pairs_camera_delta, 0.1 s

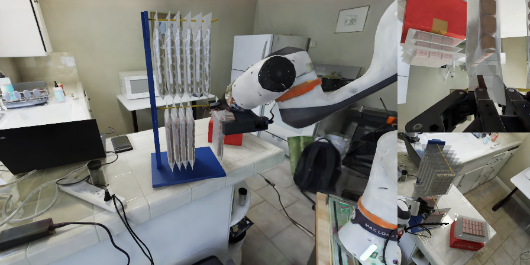R 80 -89 694, -21 6 98, -97 11 -21, 16. Camera 466, 0 -91 -42

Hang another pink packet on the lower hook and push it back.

position x=+9 y=+0 z=-2 rotation rx=+13.6 ry=-2.2 rz=+3.8 grip=+1
